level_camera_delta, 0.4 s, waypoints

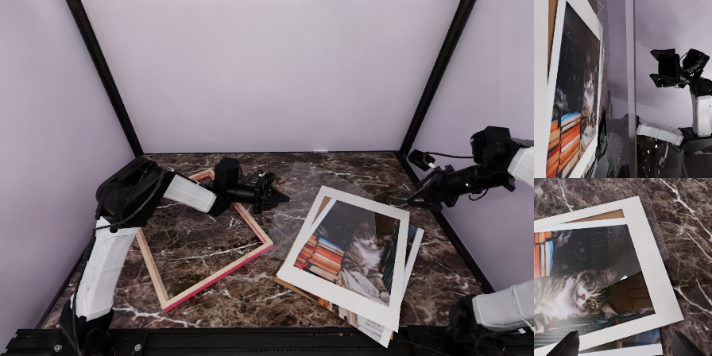R 394 488 483, -48 77 42, 67 1 74, 70. L 48 549 523, 99 9 -14, 10 -99 6, 2. Camera 671, -1 66 75, 100 1 0

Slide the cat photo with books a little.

R500500500500500500501 L326474467507455496498
